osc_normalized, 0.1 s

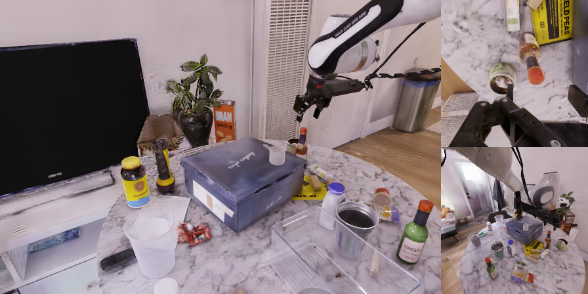R 712 -267 221, 24 -8 -97, 34 94 0, 73. Camera 267 592 577, 65 -61 -45, -70 -71 -3

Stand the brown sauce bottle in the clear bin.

[0.010, 0.000, -0.041, 0.003, -0.001, -0.008, -0.41]
